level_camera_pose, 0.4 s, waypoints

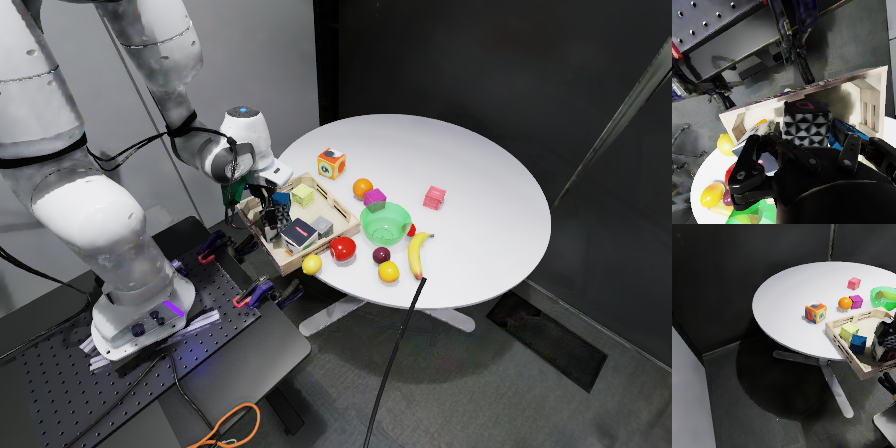R -197 681 631, 1 100 1, -32 -1 95, 88. Camera 758, 0 75 67, 100 0 0
R451670408501600501468499595088

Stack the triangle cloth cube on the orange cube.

R451676409500600501467499594088
